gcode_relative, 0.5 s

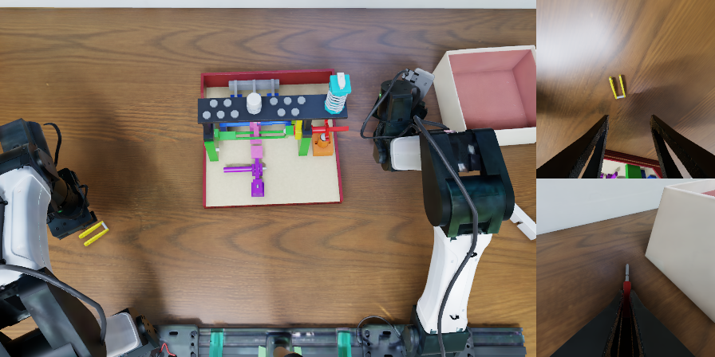R 524 -284 14, 77 -41 -50, -47 -89 1, 9. L 230 371 98, 2 8 -100, 87 49 6, 52. Camera 24 27 900, 32 0 -95, 0 -100 0

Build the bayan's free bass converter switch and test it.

T1 G91 G1 X0.0 Y0.0 Z0.0 A0.0 B0.0 C0.0 S0.0
T2 G91 G1 X-8.1 Y3.9 Z-27.7 A0.1 B1.2 C1.9 S53.5
